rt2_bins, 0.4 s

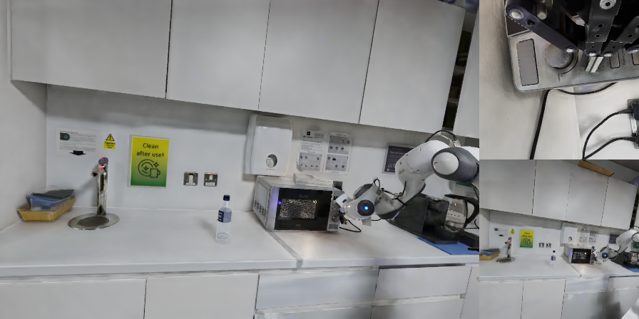R 691 -193 123, 74 -55 -39, 31 -23 92, 0. Camera -115 962 509, 86 -50 -11, -49 -87 11

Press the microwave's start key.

0 128 128 128 128 128 128 255
